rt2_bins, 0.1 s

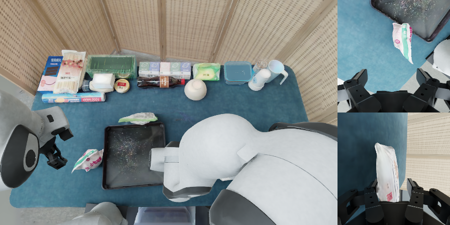R 258 -232 67, 6 -94 -34, 2 -34 94, 48. L 238 369 254, -8 12 -99, -78 -63 -1, 85. Camera 166 7 848, 36 2 -93, 7 -100 0

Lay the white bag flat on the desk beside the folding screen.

0 127 138 128 129 127 127 111 128 128 128 128 128 128 0
